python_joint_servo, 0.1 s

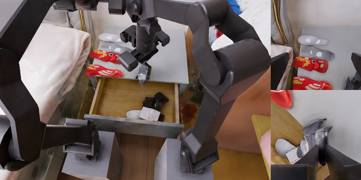R joints 31 102 79 -58 3 -17, 315 14 429, 17 3 -99, 73 -68 10, 7. L joints 0 70 74 -45 0 0, 349 160 611, 75 -1 -66, -1 -100 0, 86. Camera -108 0 879, 55 6 -84, 11 -99 0
right.servo_j([0.534, 1.774, 1.382, -1.020, 0.060, -0.300])
right.gripper.move(0.007)
left.servo_j([0.003, 1.219, 1.286, -0.788, 0.008, 0.004])
left.gripper.move(0.086)

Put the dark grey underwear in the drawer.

right.servo_j([0.574, 1.637, 1.230, -1.059, 0.016, -0.453])
right.gripper.move(0.000)
